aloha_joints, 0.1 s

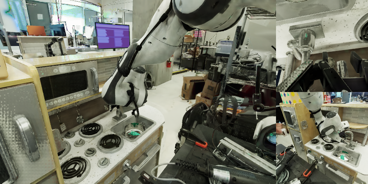R joints -8 64 4 -89 26 191 -26, 777 -106 122, 58 -8 -81, 14 99 0, 41. Camera 191 367 529, 61 -70 -37, -75 -66 3
[-0.132, 1.124, 0.078, -1.558, 0.462, 3.333, -0.460, 0.49]

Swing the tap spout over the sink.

[-0.077, 1.192, 0.012, -1.417, 0.474, 3.253, -0.421, 0.38]
